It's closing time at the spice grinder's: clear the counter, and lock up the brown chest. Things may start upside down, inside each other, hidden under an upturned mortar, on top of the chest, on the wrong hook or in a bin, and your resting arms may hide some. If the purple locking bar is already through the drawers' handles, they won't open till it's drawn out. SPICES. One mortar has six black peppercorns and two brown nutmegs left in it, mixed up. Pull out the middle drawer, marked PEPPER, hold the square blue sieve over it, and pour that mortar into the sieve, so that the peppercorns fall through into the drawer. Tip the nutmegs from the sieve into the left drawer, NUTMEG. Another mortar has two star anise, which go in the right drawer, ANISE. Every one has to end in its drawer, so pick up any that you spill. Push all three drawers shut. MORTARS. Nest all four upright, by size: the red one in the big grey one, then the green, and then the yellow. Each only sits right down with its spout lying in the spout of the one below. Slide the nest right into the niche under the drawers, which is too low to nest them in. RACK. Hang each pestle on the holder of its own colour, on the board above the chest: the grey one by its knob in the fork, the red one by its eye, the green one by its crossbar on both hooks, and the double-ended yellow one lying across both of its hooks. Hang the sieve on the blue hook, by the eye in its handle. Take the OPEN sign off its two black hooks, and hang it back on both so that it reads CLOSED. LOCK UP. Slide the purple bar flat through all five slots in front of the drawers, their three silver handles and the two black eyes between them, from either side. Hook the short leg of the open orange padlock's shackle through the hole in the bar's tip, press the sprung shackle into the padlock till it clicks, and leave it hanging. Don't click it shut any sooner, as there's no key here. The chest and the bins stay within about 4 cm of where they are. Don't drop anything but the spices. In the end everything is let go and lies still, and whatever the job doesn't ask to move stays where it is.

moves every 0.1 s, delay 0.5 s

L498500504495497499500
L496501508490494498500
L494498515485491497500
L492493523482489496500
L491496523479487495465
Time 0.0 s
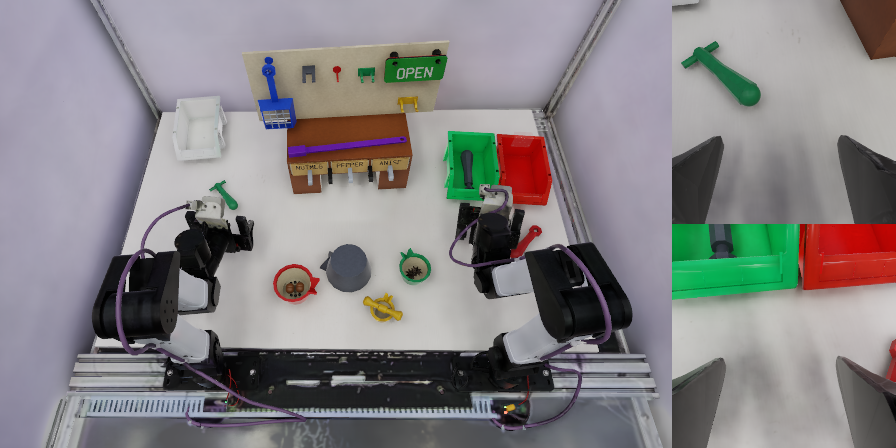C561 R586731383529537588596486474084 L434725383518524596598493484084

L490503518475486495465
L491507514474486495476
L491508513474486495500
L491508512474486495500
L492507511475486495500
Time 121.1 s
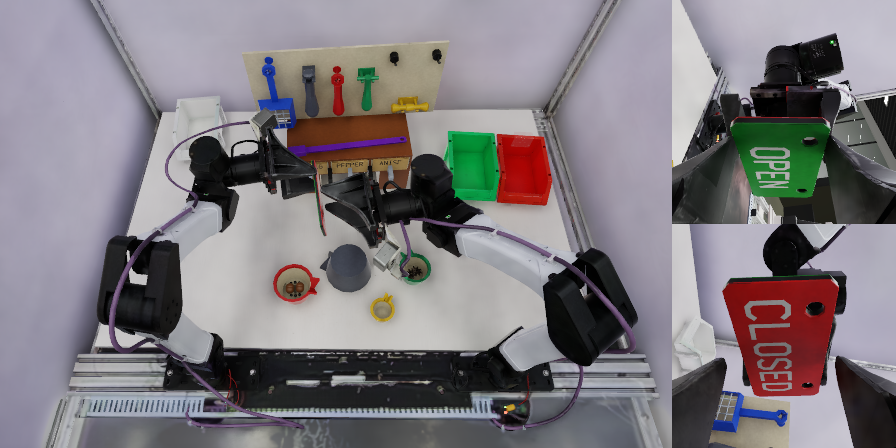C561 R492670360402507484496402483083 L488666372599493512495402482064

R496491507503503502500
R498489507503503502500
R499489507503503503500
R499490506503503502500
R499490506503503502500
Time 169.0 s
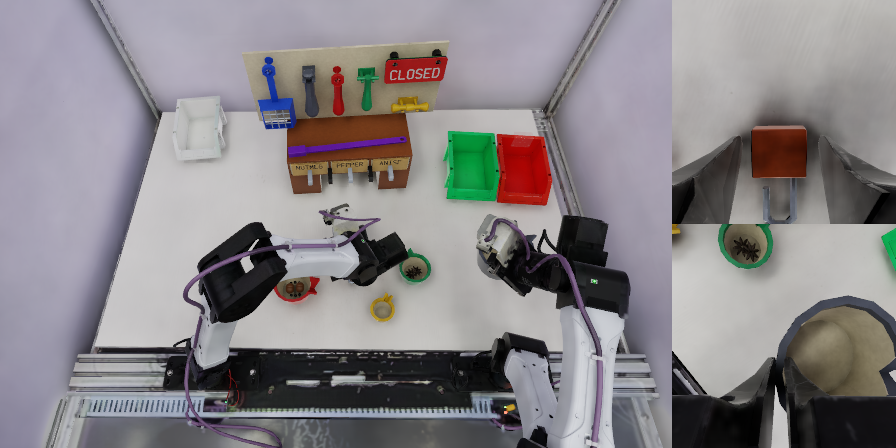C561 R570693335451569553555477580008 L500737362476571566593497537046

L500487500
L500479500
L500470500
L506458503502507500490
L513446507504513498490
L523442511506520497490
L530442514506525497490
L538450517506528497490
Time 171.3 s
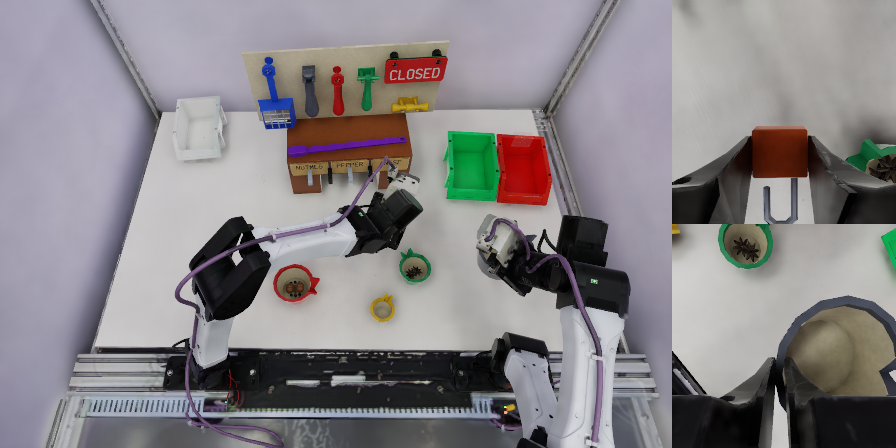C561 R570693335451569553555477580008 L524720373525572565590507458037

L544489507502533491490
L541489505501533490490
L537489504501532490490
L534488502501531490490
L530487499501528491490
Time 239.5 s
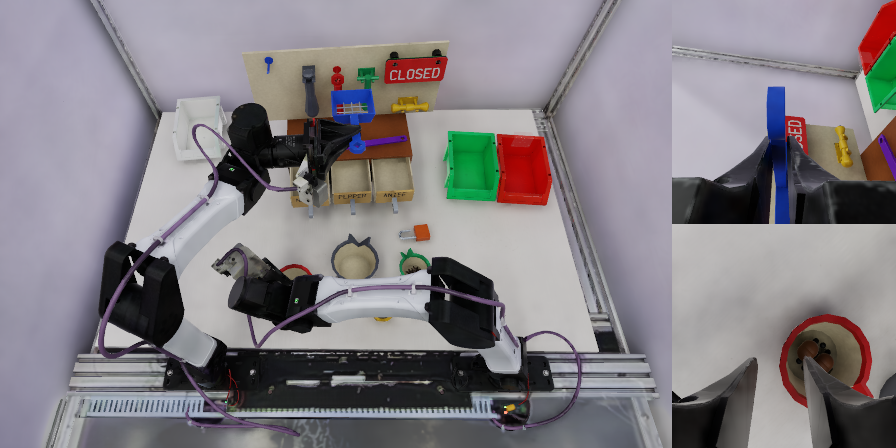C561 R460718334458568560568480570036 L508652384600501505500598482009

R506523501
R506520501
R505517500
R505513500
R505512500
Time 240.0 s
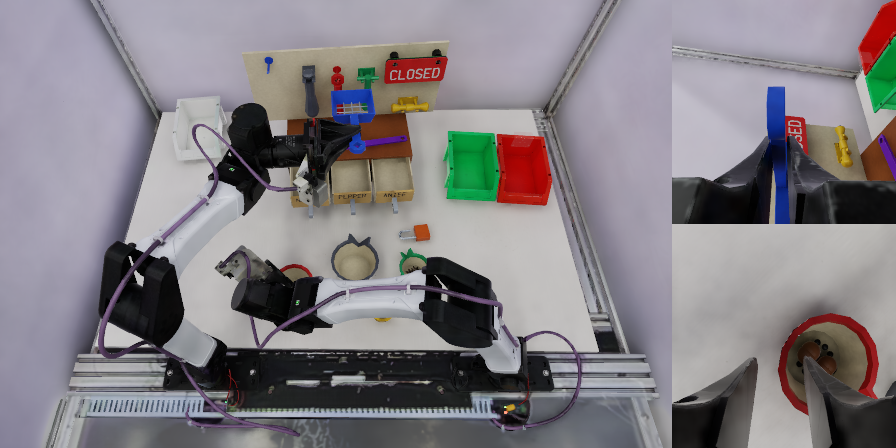C561 R461722335458568561569480570036 L508652384600501505500598482009

R505512500
R505512499
R505510499
R502507499
R500503499
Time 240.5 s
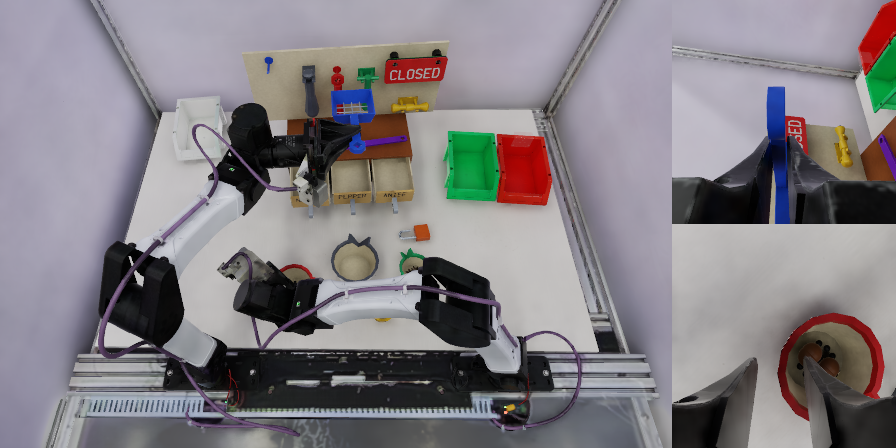C561 R461725335458568561569480570036 L508652384600501505500598482009

hold
hold
hold
hold
R500500500500500500464
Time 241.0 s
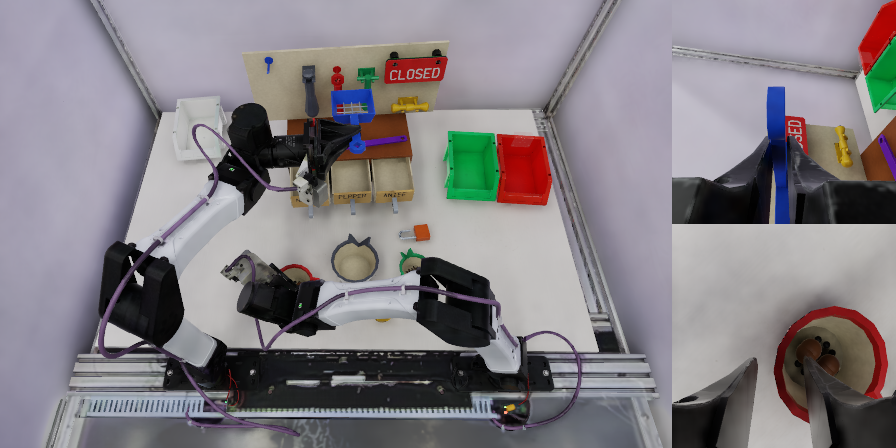C561 R462728335459569560568479570036 L508652384600501505500598482009

R500500500500500500464
R500500500500500500478
R500500500500500500493
R500500500500500500493
R500500500500500500493
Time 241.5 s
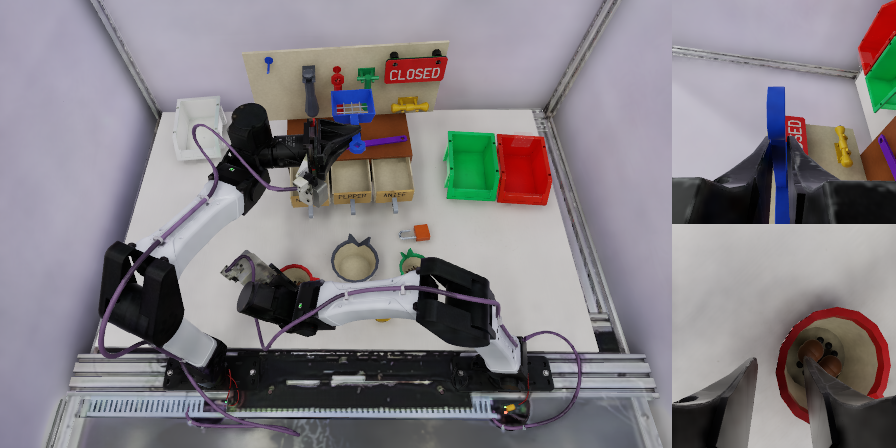C561 R462728335459569560568479570029 L508652384600501505499598482009

R501494500
R501488500
R501479500
R501471500
R506461494500502504493
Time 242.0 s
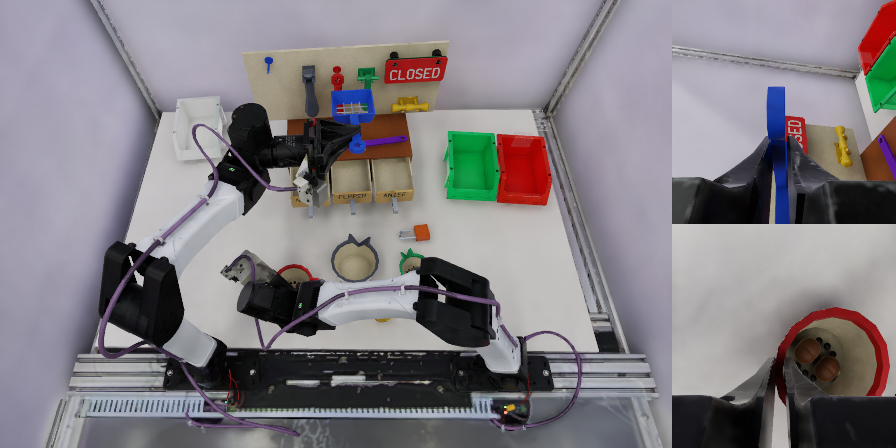C561 R462728335459569560568479570008 L508652384600501505499598482009

R509452490501504510493
R516443485501506516493
R523436482501508520493
R517438483502508520493
R517441483502508521493 L499507498501500499492
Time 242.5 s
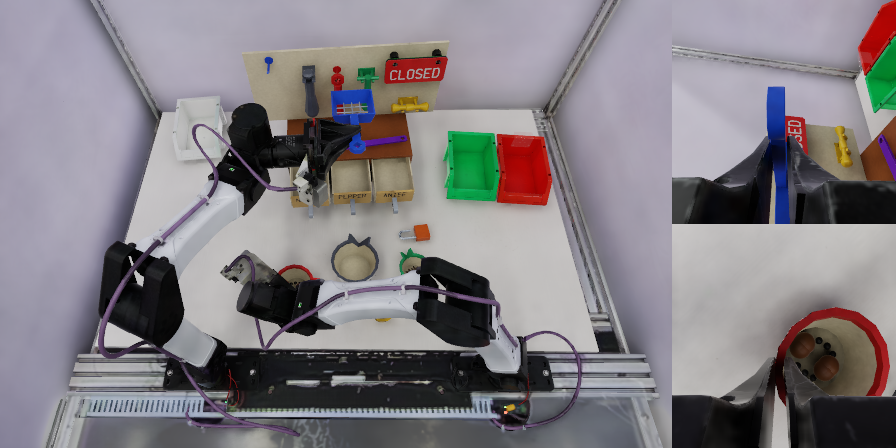C561 R463728334460570559567478571008 L508652384600501505499598482009

R523449485502509520493 L498515497
R526458488502509517493 L498517496
R529457490501510518493 L497522494502500498492
R528455491501510519493 L496524492505499497492
R527459493501510517493 L496523492505500497492
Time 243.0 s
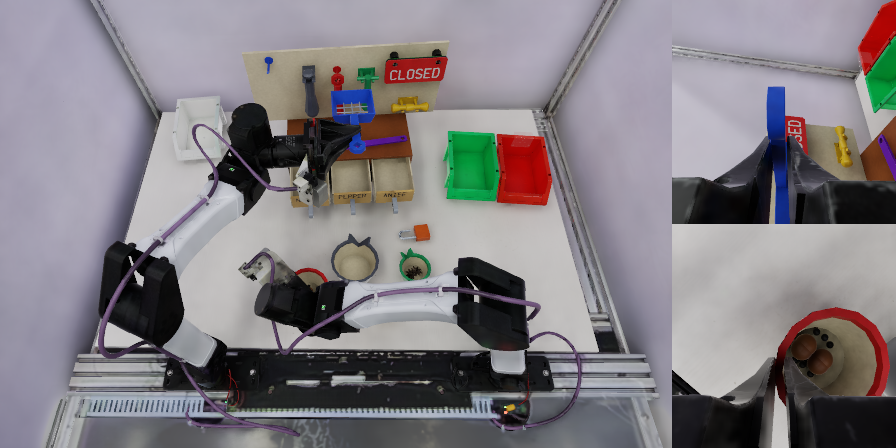C561 R471719329457569558571487569008 L508652384600501505499598482009

R531460496501510516493 L496523491506500497492
R534462498500510515493 L497520491508500496492
R534467499500509513493 L498521492507500496492
R538467503499509511493 L499524492506500497492
R537466508498509510493 L500521493506500497492
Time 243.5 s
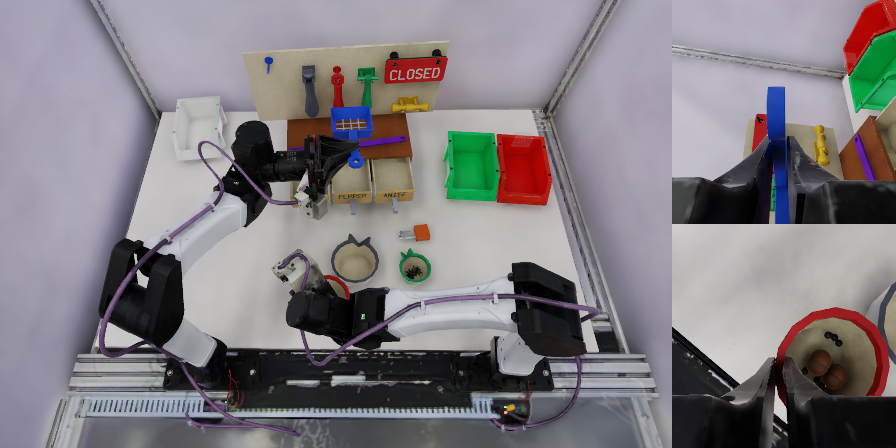C561 R483712324453566559577497564008 L508664382600502505499598479009

R536469511498509508493 L500517493506499497492
R536468517496509506493 L502519492505500497492
R535468520495508504493 L504520491504500498492
R527473516495506503493 L505516492504500498492
R521468516496504504493 L504516492502500500492
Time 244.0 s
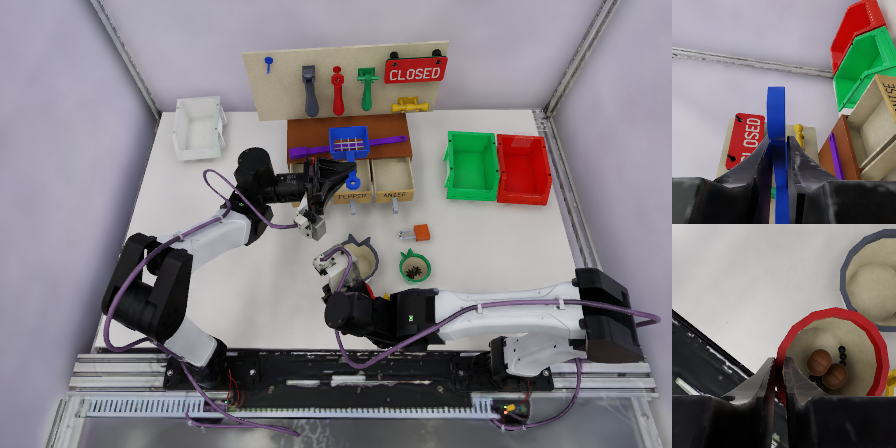C561 R494706321450563560580507559008 L506674379600501505500598481009

R513460517497502505493 L503516492501499501492
R507454520498501506493 L502516495
R505451522499501506493 L502517498
R502460514501499506493 L502511501
R500466511501498504493 L501510501503499499492
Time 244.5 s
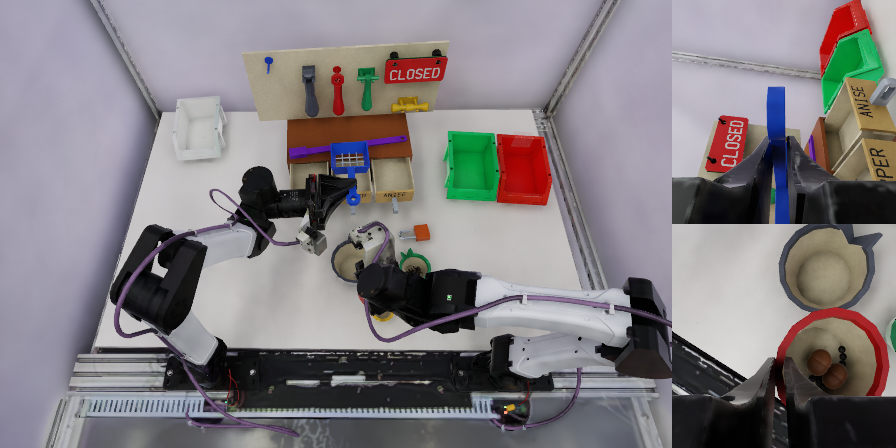C561 R510700329457567561587512549008 L507684376600500504501598482009

R500472510501498503493 L501508501504500499492
R499471510501499503493 L500507500504500499492
R497471509502499504493 L500509501503500499492
R495473505503499505493 L500507500504500499492
R495476503504499505493 L499508501504500499492
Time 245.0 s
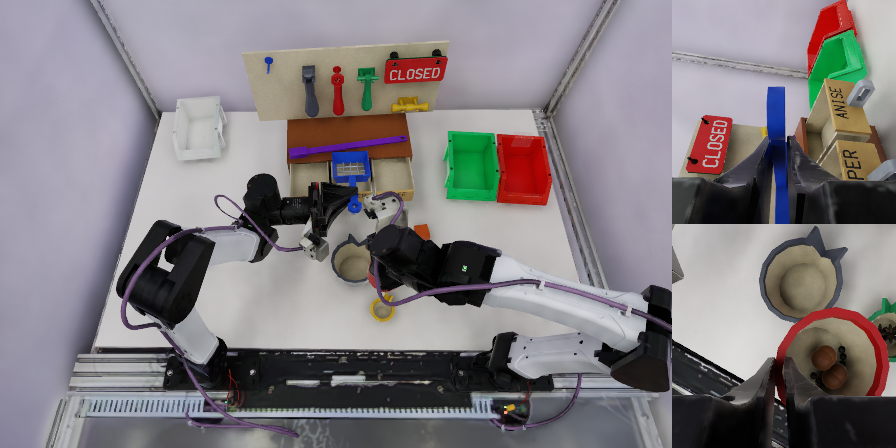C561 R514692336459570558589516544008 L507690376600502505499598479009

R495477503504499505493 L499508500503500499492
R495476504505499505493 L499508500503500499492
R495476504505499506493 L499508500503500499492
R495478504504500506493 L499506500503500499492
R497484503503500504493 L499503499503500499492
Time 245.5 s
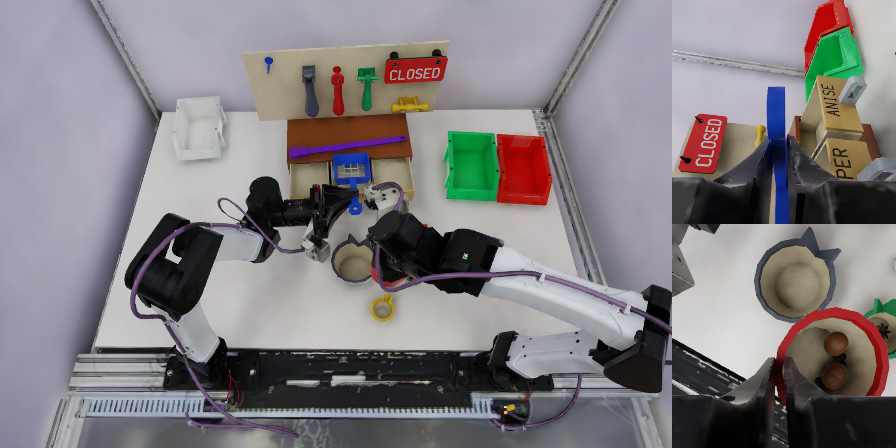C561 R515691338460573556589515544008 L508693377600502505500598480009

R498489502502500503493 L499500498503500499492
R499493501 L499499498503500499492
R500496500 L499500498
R500497500 L499500498
R500498500
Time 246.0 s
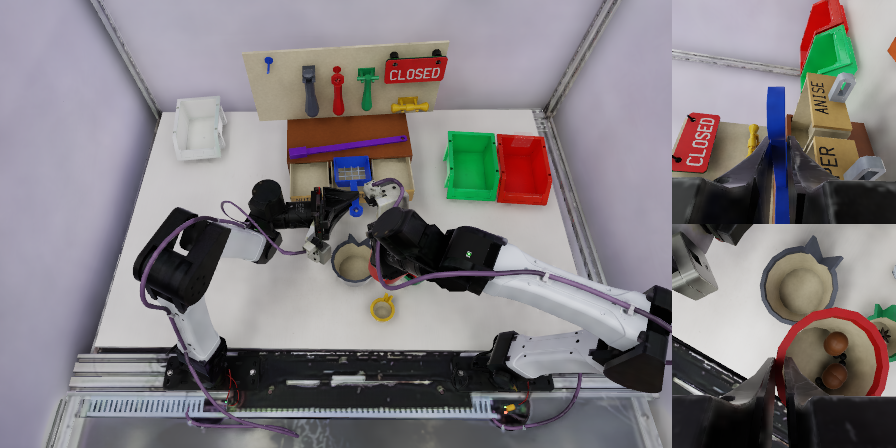C561 R514687338458571556588516545008 L508697377600501505500598480009

hold
hold
hold
hold
hold
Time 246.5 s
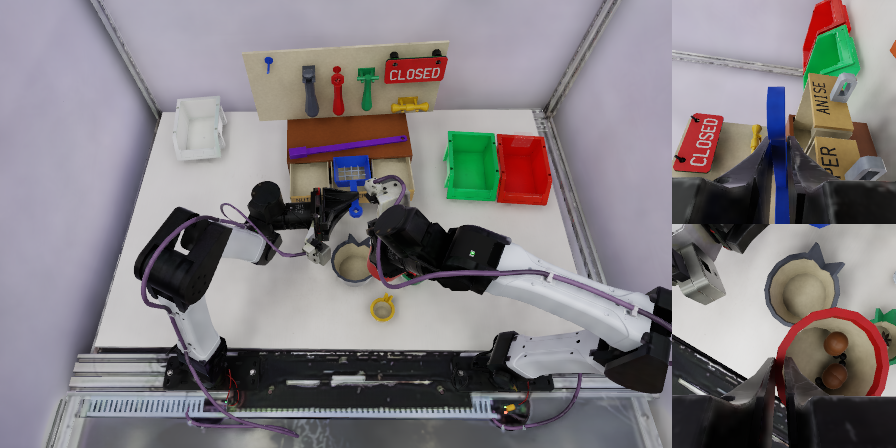C561 R513685338457570557588517545008 L508697377600500505500598481009

R503492510500503501493
R507484519500505502493
R510472532499507504493
R512468539498508504493
R509471542496507503493
R506477542494506502493
R501485538492505502493
R497489535492504502493
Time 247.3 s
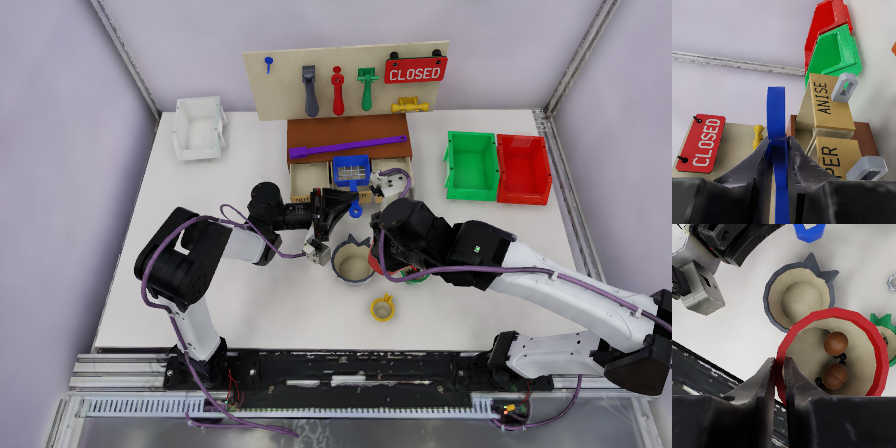C561 R515681342457567560589520542008 L508697377600500505501598483009

R495495526492502502493
R492497527492503503493
R489497529492504504493
R489499525492504504493
R484502528492505506493
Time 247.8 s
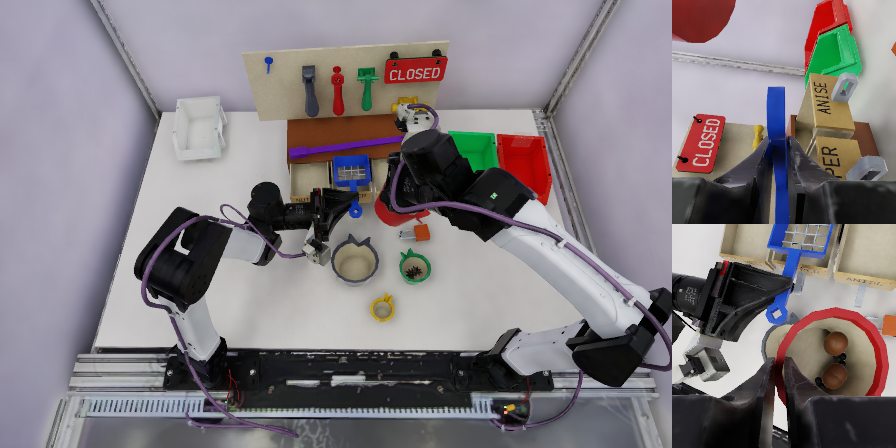C561 R518665362461563567592528527008 L508697377600500505501598483009

R481505529491506507493
R482506525492505506493
R477509527492506507493
R474513527491506508493
R473511525492506508493
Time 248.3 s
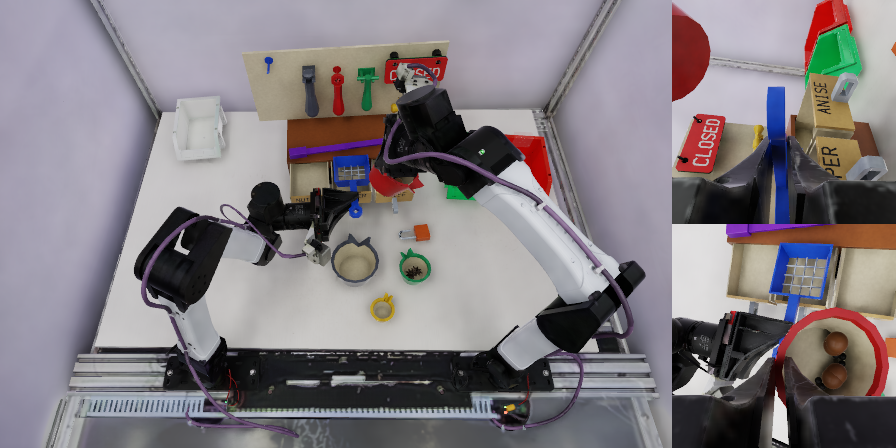C561 R516660374463563568593531521008 L508697377600500505501598483009

R469515526492505509493
R467520524491505510493
R470518518492504509493
R469519515492503509493
R470517512492502509493
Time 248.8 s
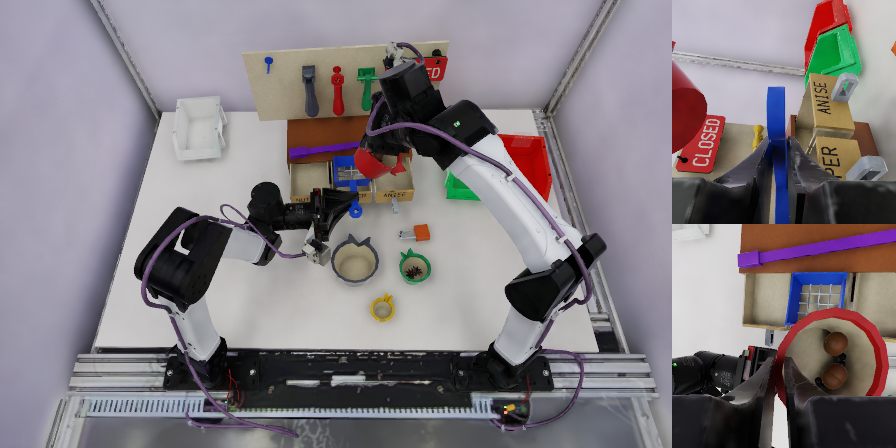C561 R510659385464564568592538513008 L508697377600500505501598482009

R472512509494501509493
R473512506494500509493
R474513501493499508493
R474511501494498508493
R474509500495498508493
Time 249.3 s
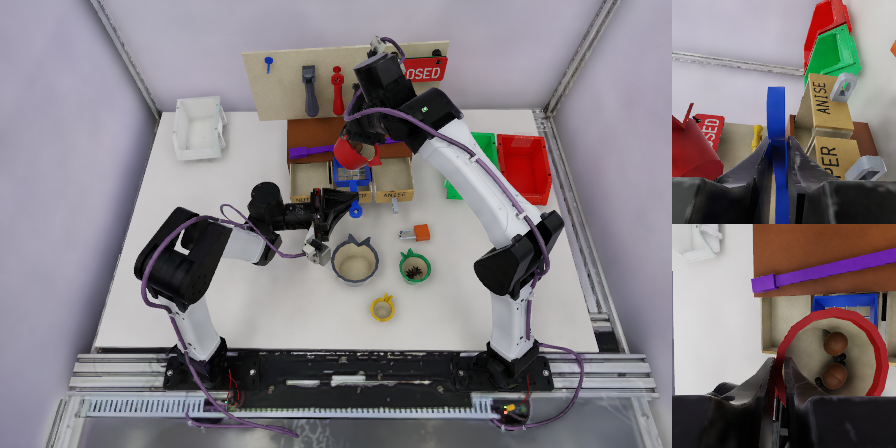C561 R500664396464565567589545504008 L508697377600500505500598482009

R478509498495498506493
R478508496495497507493
R477507496495496507493
R477509494494496508493
R476510495494496508493
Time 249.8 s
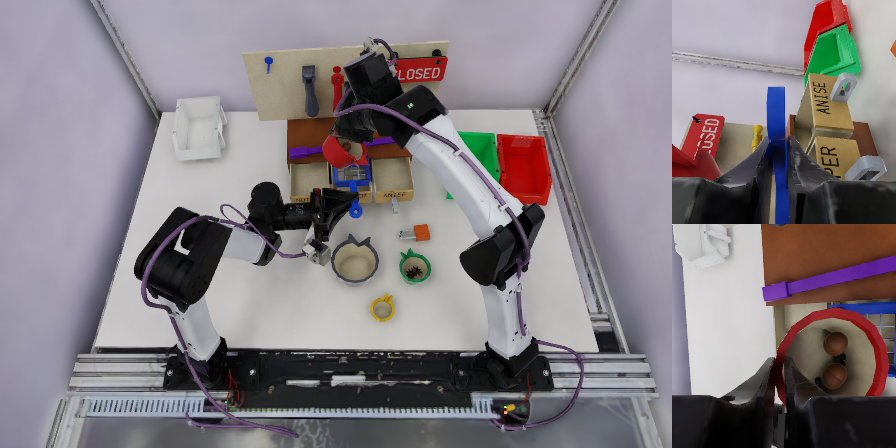C561 R495667400462566565586550500008 L508697377600500505500598482009

R478509496494496507493
R481509496495496506493
R483508496496497505493
R485506495496497504493
R486506496497498504493
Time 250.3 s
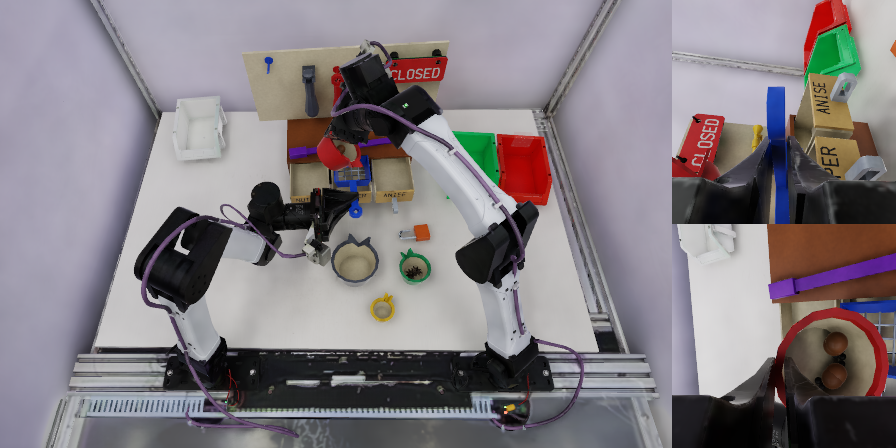C561 R492668400459566563585553499008 L508697377600500505500598482009

R486505496497498504493
R487505496497498503493
R490506497498498502493
R494505499
hold
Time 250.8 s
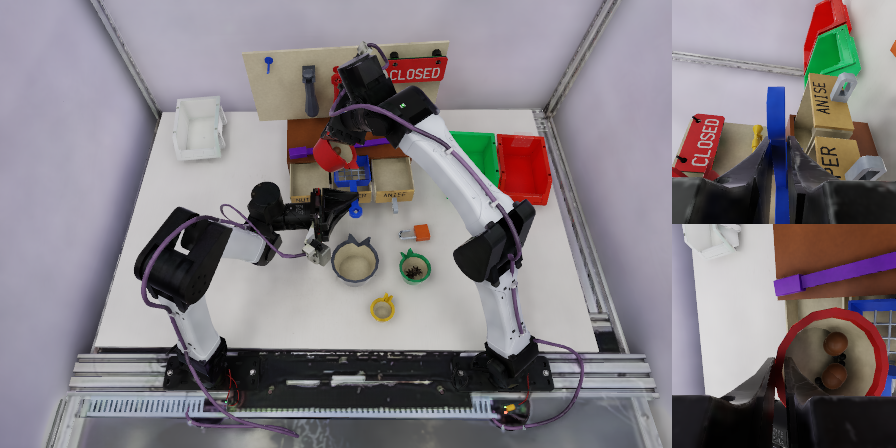C561 R490669400457567561584555499008 L508697377600500505500598482009

R501498501
R502499501
R502500500
R502500500
R502500500
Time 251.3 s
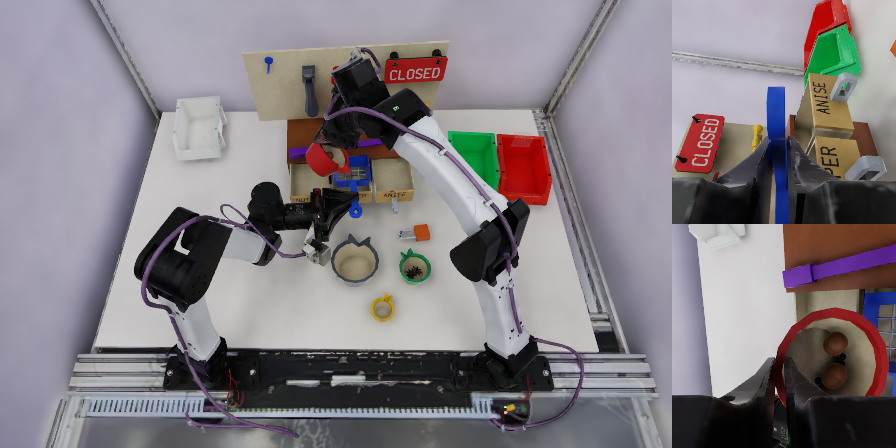C561 R487671399453567558582557499008 L508697377600500505500598482009

R502500500
R502500500
R502500500
hold
R503501500499500502493
R504503500499500504493
R505503500498500506493
R507496499499500508493
R507481500502500512493
R509475500503501513493
R509476500503501513493 L500498500
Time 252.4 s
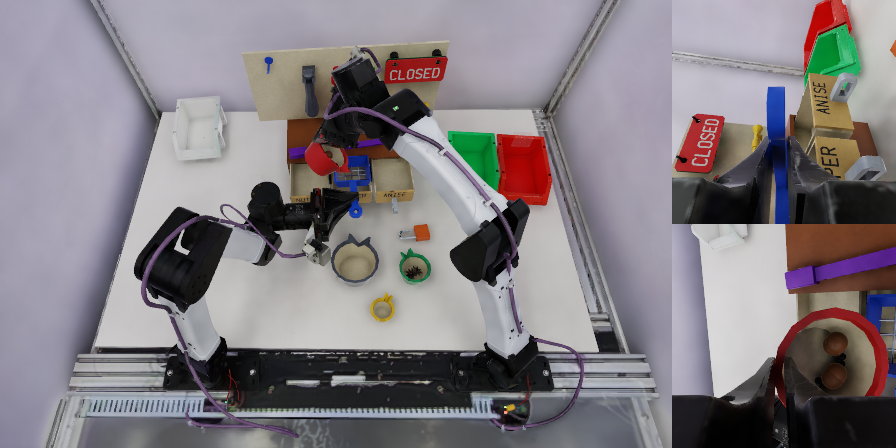C561 R486672399453567558582558500008 L508697377600500505500598482009

R507479500502500512493 L500498500
R505482500502500512493 L500498500
R505483500501500512493 L500498500
R506484500501500512493 L500498500
R507485499501499512493 L500498500
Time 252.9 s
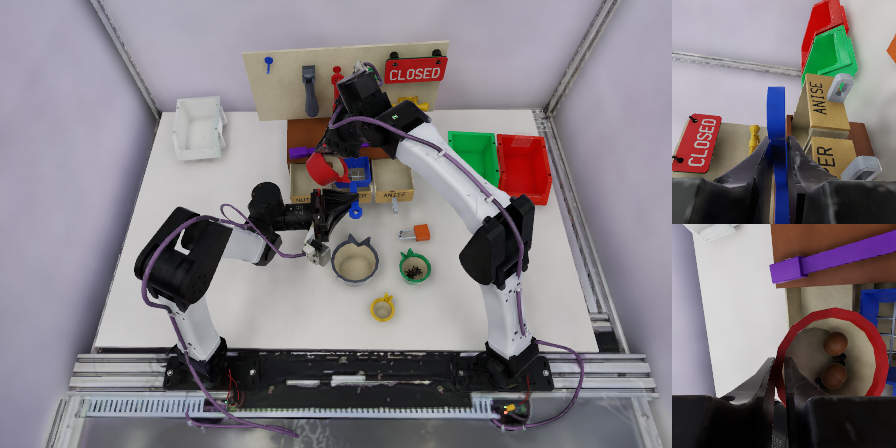C561 R487679399450567554579561497008 L508697377600501505500598481009

R507486499501499512493
R507487499500499511493 L500498500
R507487499500500512493 L500497501
R508488499499500513493 L500498501
R510488498498499515493 L500498501
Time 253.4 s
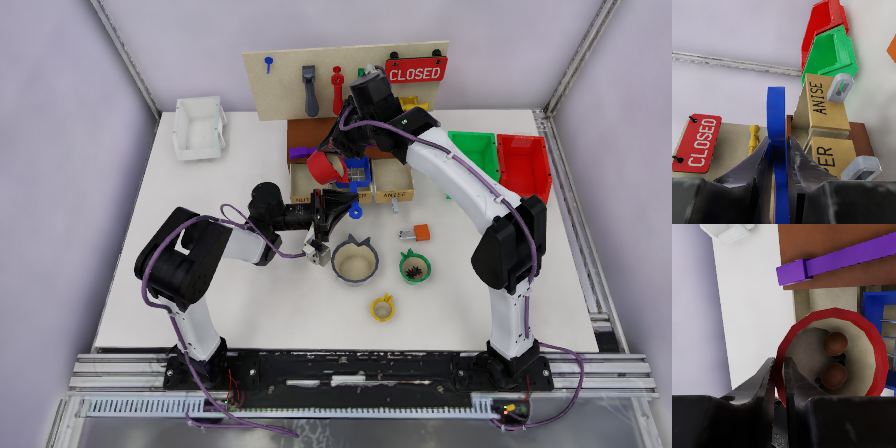C561 R488678399444562554572569496008 L508697377600501505500598481009

R511488498498499515493 L500497501
R510488498498499516493 L500497501
R510489498498499515493 L500498501
R510489498498499515493 L500498501
R509489498498498515493 L500498501
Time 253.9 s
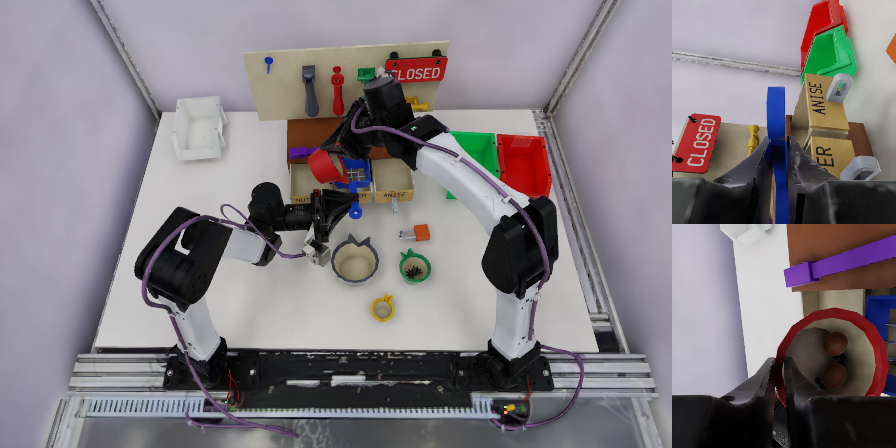C561 R490678400437556554564577495008 L508698377600501505500598481009

R510488498497498517493 L500497501
R511488498497498518493 L500497501
R512486497497498519493 L500497500
R512486497497498520493 L500497500
R512487497497497520493 L500497500
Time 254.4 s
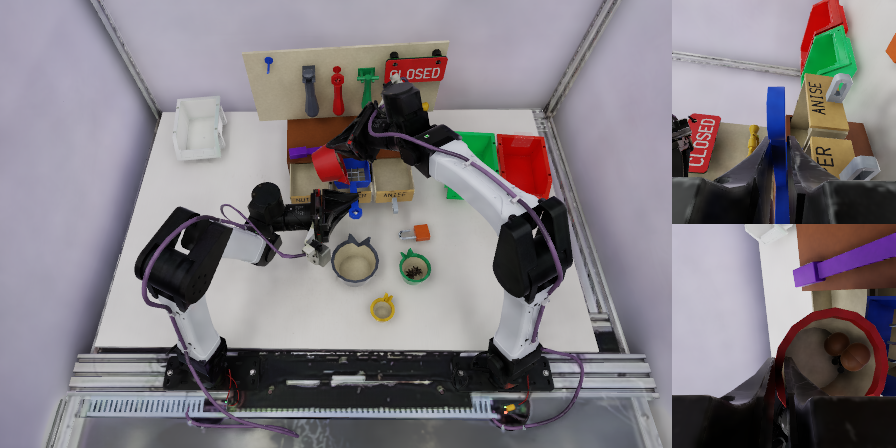C561 R493678401429547553551586491008 L508698377600501505500598481009

R512487497498497520493 L500497500
R511488497498497519493 L500497501
R511488497498497519493 L500497501
R508489496499497514493 L500497500
R508489496499497514493 L500498500
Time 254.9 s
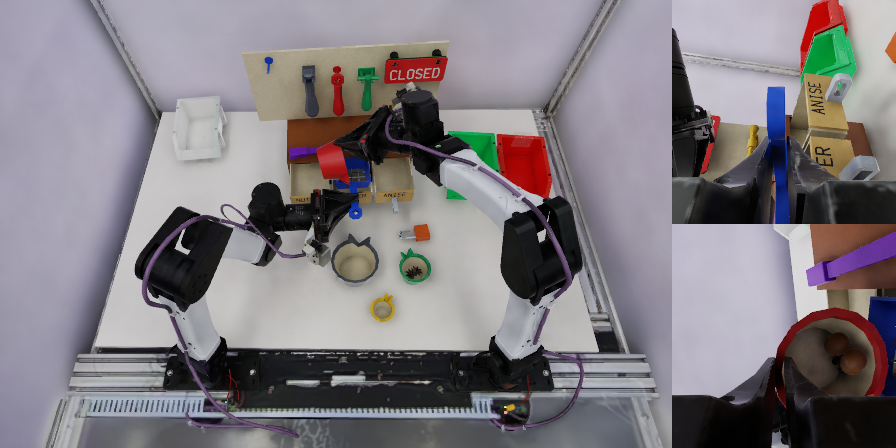C561 R498678402422535551533593487008 L508698377600501505500598481009

R508492496498497514493
R508494497498498513493
R510495499497498514493 L500504500497500501492
R510495501497498515493 L500504500497500502492
R509498501497498513493 L500504500497500502492
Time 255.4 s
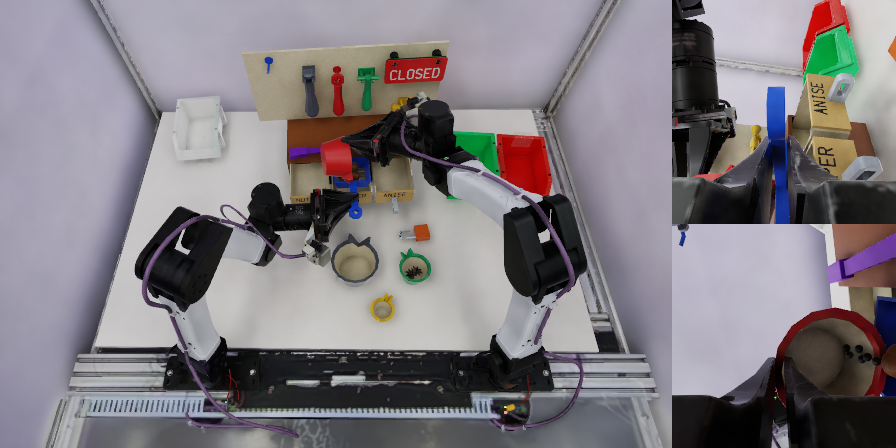C561 R501677403417522550516597483008 L508697377600501505500598482009

R507502501497498509493 L500504500497500502492
R504504501497498506493
R503503500498499504493
R503504501498499502493
R504507501497499501493
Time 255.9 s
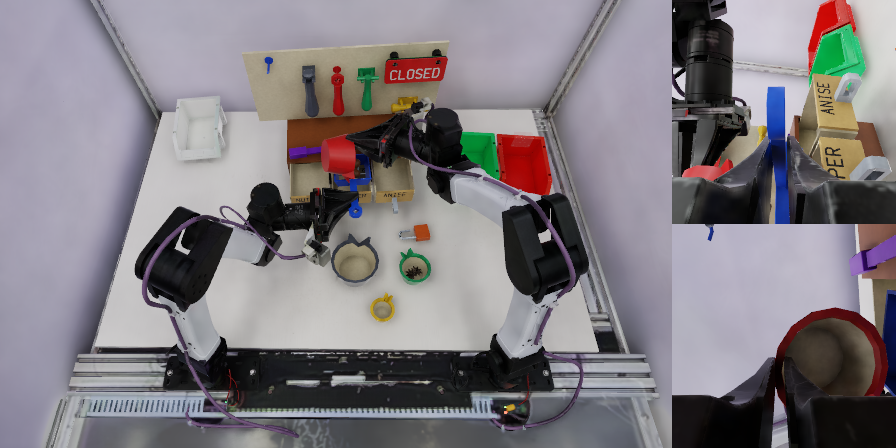C561 R504674403414509550500598482008 L508696377600500505501599484009

R503509502497500501493
R503507502 L500498501
R501505501 L500498501
L500498501
R500498500 L500498501
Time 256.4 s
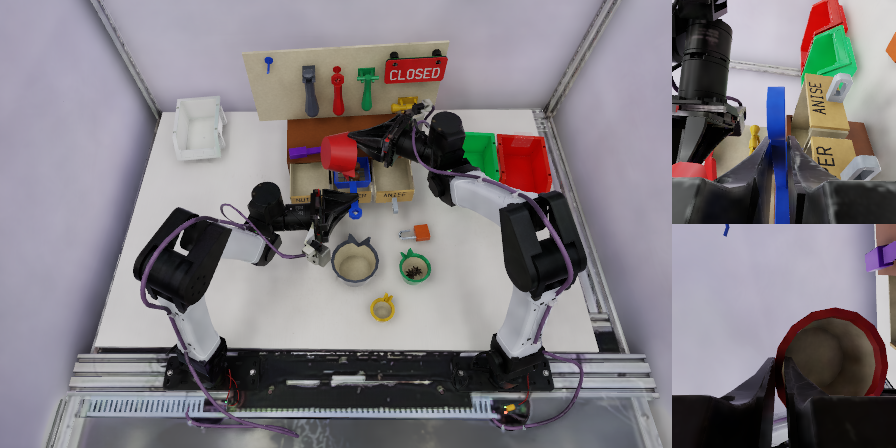C561 R505673402413504548494598482008 L508698376600502505499598482009

R500498500 L500498501
hold
hold
hold
hold
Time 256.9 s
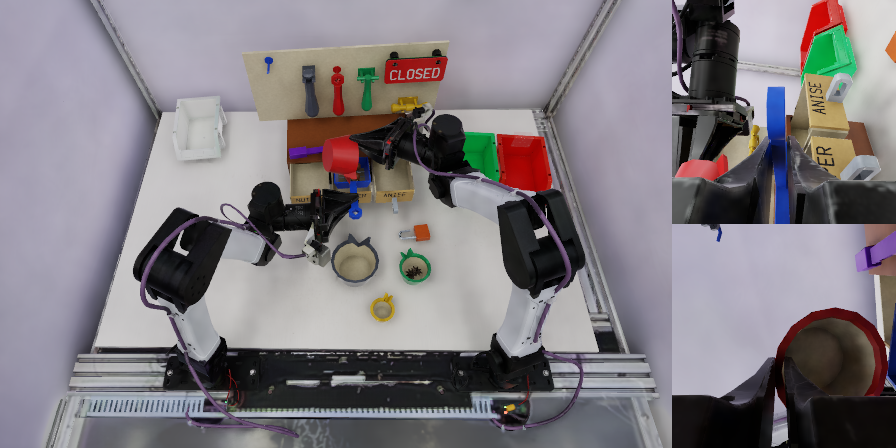C561 R505675403413505548494598479008 L508698376600502505499598481009

hold
hold
hold
hold
hold
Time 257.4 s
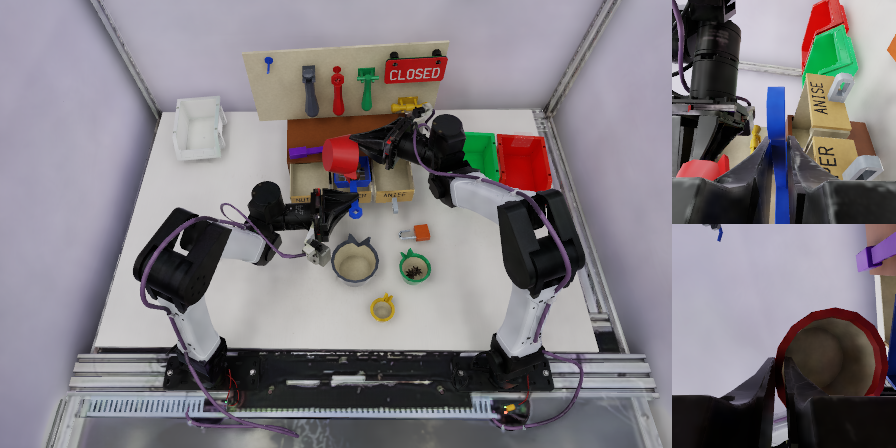C561 R505675403413504548494598479008 L508697377600501505499598482009

hold
hold
hold
hold
R498494499501500496493 L500494500
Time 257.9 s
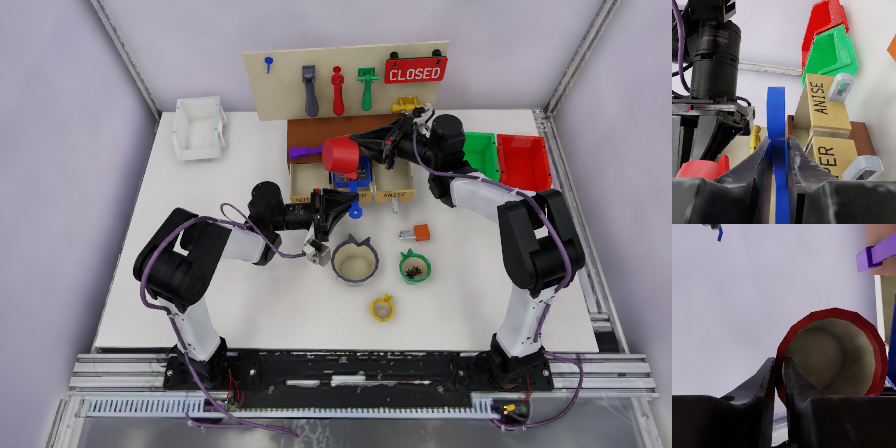C561 R505675403413504548494598479008 L508697377600501505500598482009

R496489499502500493493 L500489500
R494483498503500489493 L500484500
R493473498505500487493 L500482500
R495465495511497486493 L500475499498498499492
R495462491515493486493 L499474497494497498492
R498465487518489484493 L495473494487494498492
R501469484520486483493 L492472493482493498492
R507473481521484483493 L485477493476491498492
R512475479522483484493 L480483494472490498492
R517482478522483483493 L477491495471489498492
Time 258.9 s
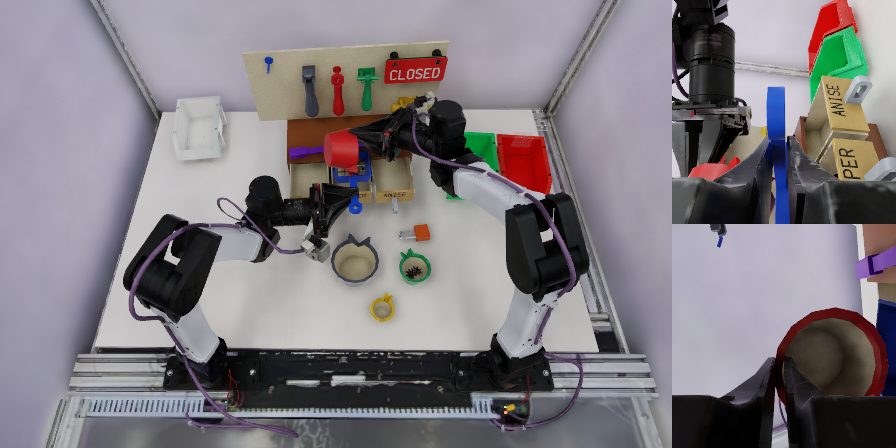C561 R505671405414512550503598483008 L508691376600501505500598482009

R522486479522483483493 L473498499469488498492
R531493485525486482492 L471503505470486498492
R538498489526487481492 L469507512471484497492
R544506491526489481491 L473510515474483498492
R545511489525488481490 L476512517477483498492
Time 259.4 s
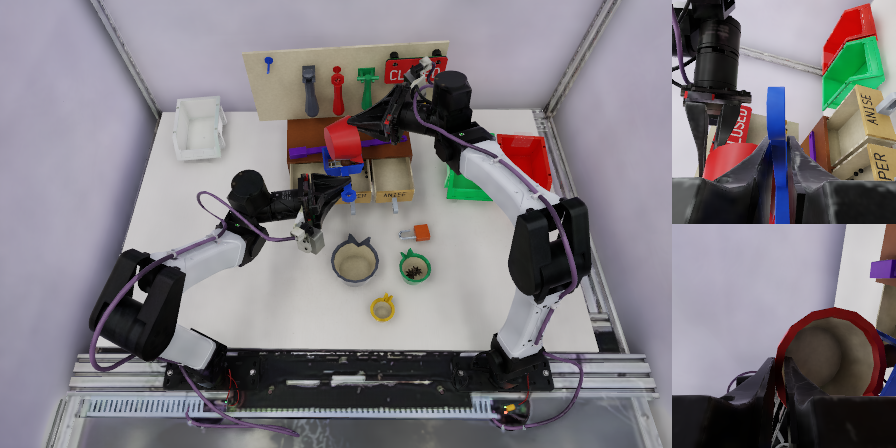C561 R504661401409516539520598507008 L503675372599497511506594467009

R544516486524487481490 L480513517479484498492
R543518483523486481490 L481513519480484498492
R543520480522485482491 L484513520482485498492
R537522474520482484494 L493514512482490498492
R532522470519479485494 L498514507485494499492
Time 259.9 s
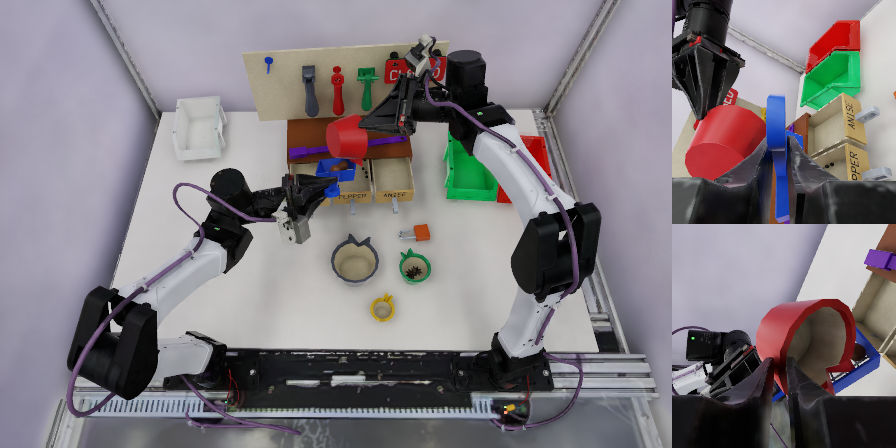C561 R509657396406521527529589534011 L498670369599497516511584446009

R530522467519477486494 L499512505489496499492
R531523467519477487494 L500509503492498500492
R533526468518478488494 L501507502494499500492
R523519473512482493494 L501507502495499500492
R522520472511483493494 L501506502496499500492
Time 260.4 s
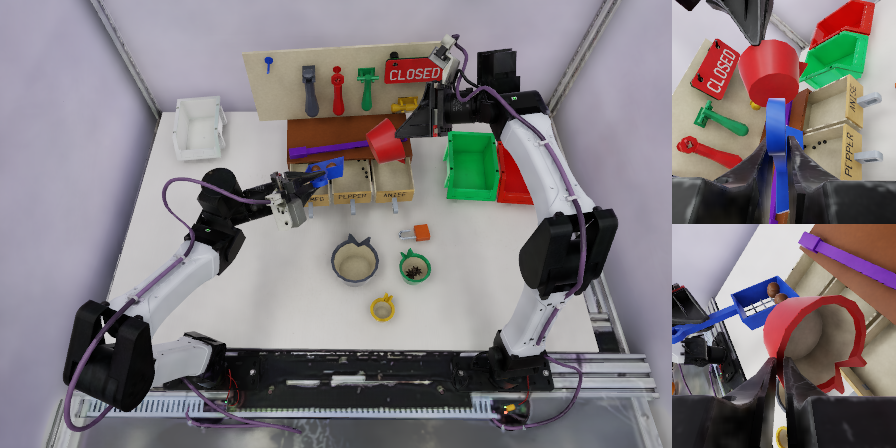C561 R528666395411536527545564562007 L492670373595499531523572435009

R522524469511483492494 L501504502497499500492
R519522471508485494494 L501504501
R522522468509485493494 L502504501
R524518468512485492494 L502503501
R519513468510486494494 L501502501
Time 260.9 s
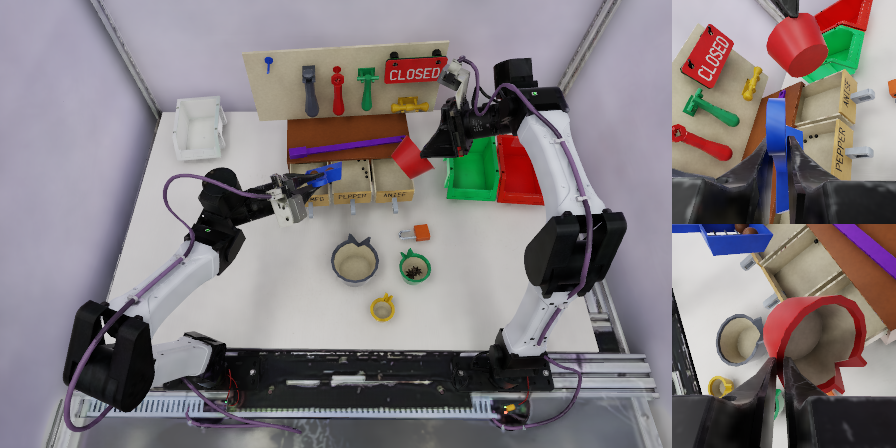C561 R541674390414547520541538583007 L491671373594500534524568431009

R520516467510485493494 L500502501
R521518467511484493494
R517518468509486495494
R519520467509486494494
R519520468511485494494
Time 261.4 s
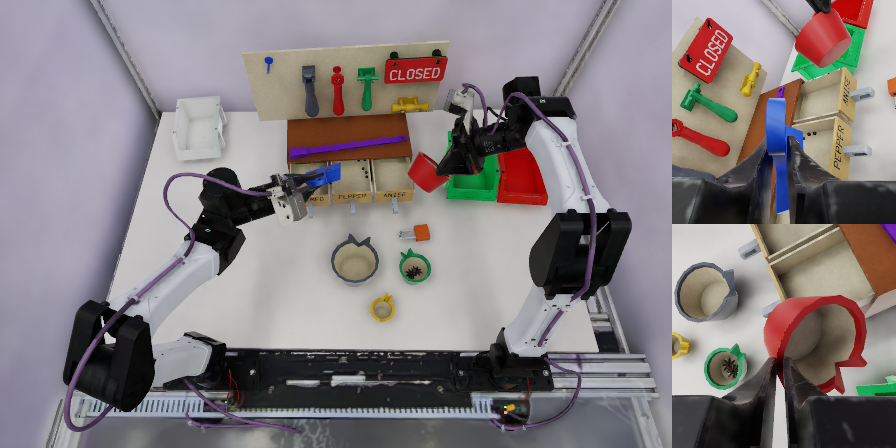C561 R551685386419556517532520592007 L491672374594501535525567430009

R512513471508487496494
R512513473508487496494
R509511477508488497494
R505509477505490499494
R505508478504491499494
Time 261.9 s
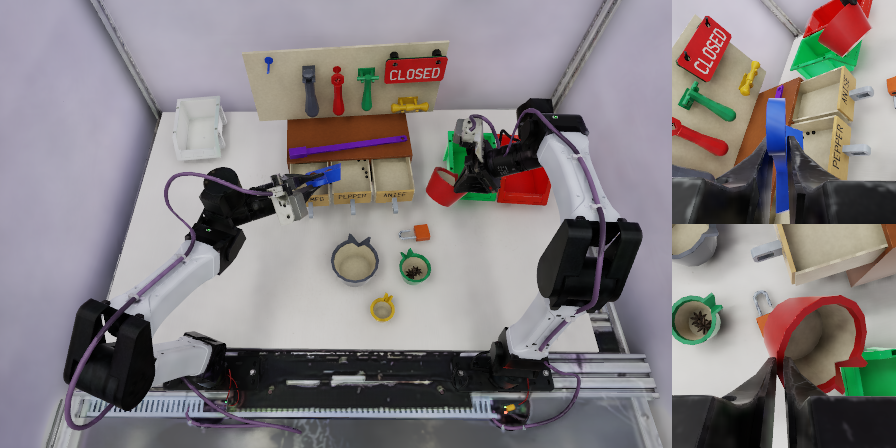C561 R561694380424563516522501598007 L491672374594501535525567430009

R503506481504491500494
R502506481504491501494
R500504481502493502494
R499503481501493502494
R497502482501494502494
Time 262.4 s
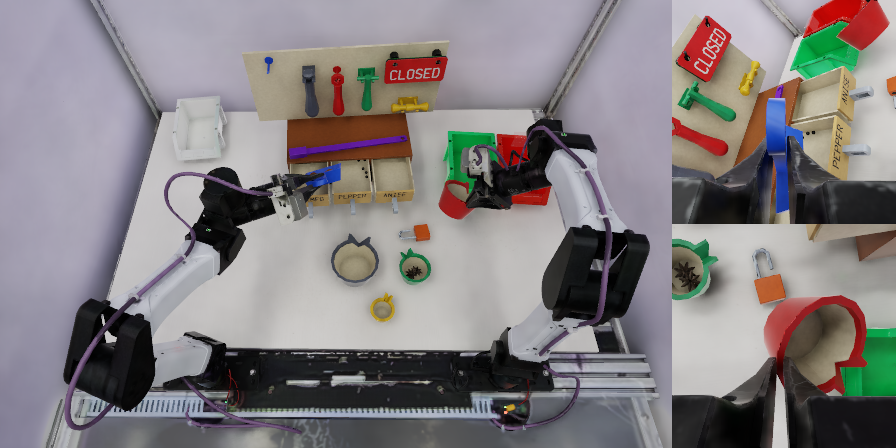C561 R568701376429568516512489599007 L491672374594501535525567430009

R497502482500494502494
R498503481500494502494
R498503481500494503494
R496501482499495503494
R494499483498495504494
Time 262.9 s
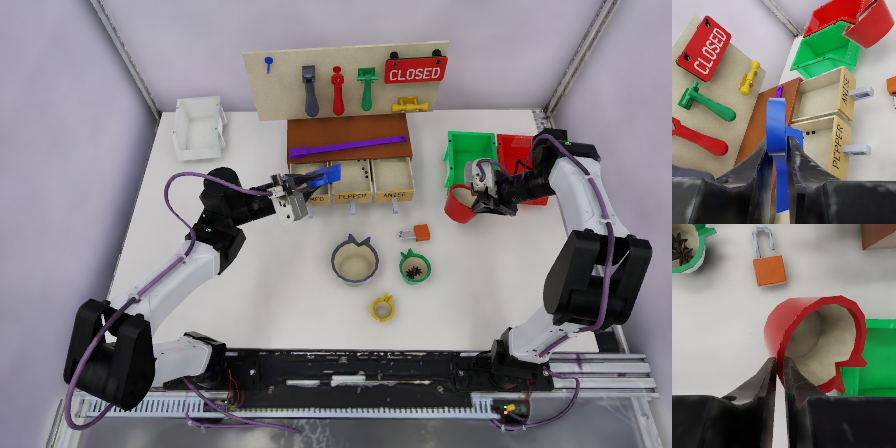C561 R571704374431570517506482598007 L491672374594501535525567430009

R492497484497496505494
R491496484496496505494
R491496484496497505494
R491496484496497505494
R491496485496497505494
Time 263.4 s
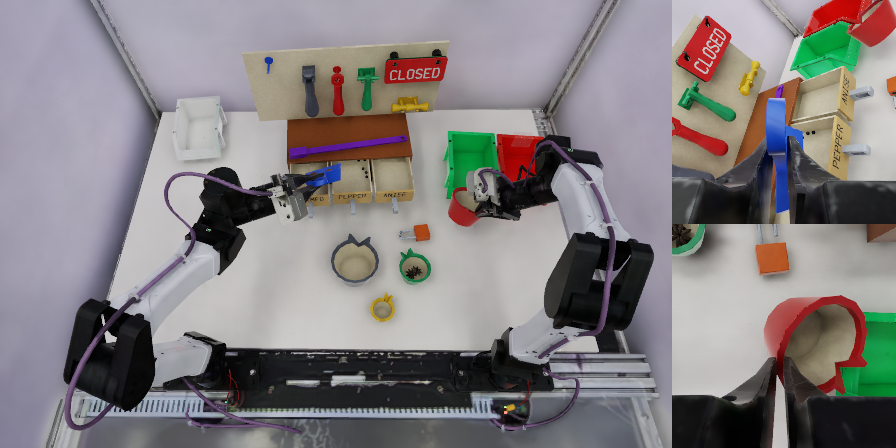C561 R574707373433572519502477597007 L491672374594501535525567430009

R491497486495498505494
R492498487495499505494
R493499490495500505494
R495499493497500504494
R497499497498500503494
